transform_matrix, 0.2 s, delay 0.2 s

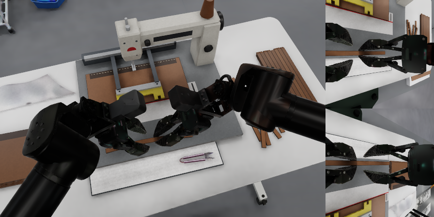R 442 51 90, 0 69 -72, 100 1 1, 14. L 443 89 98, 0 -54 -84, -100 -1 0, 40. Camera 148 106 834, 46 -11 -88, -23 -97 0
right matrix: -0.012 1.000 0.000 0.442 0.723 0.008 0.691 0.051 0.691 0.008 -0.723 0.090; gripper: 0.014
left matrix: 0.008 -1.000 0.002 0.443 -0.843 -0.007 -0.539 0.089 0.539 0.003 -0.843 0.098; gripper: 0.040

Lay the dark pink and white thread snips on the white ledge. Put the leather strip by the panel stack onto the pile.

right matrix: 0.118 0.986 0.114 0.457 0.719 -0.164 0.675 -0.001 0.685 0.002 -0.729 0.088; gripper: 0.008
left matrix: 0.008 -1.000 0.000 0.443 -0.842 -0.007 -0.539 0.137 0.539 0.004 -0.842 0.111
